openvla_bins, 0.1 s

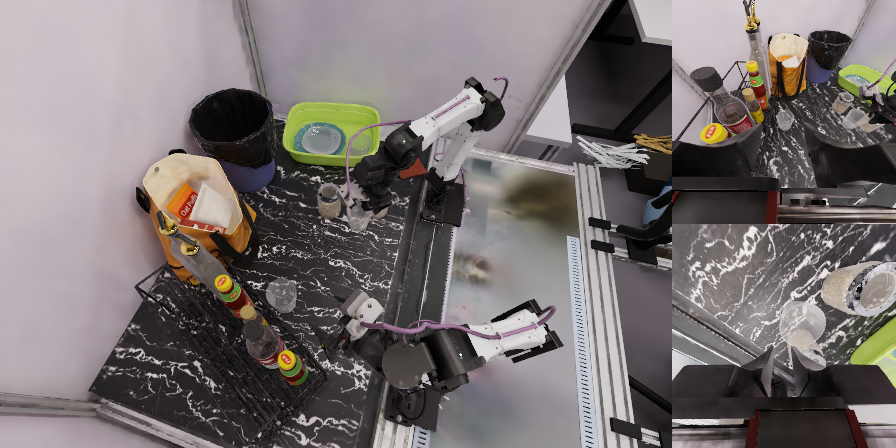R 110 -49 1008, -33 59 74, -48 -78 41, 28. L -19 167 632, -75 -51 42, 65 -65 38, 69. Camera 972, 0 -52 -86

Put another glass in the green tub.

127 131 133 128 128 128 83 128 128 128 128 128 128 206
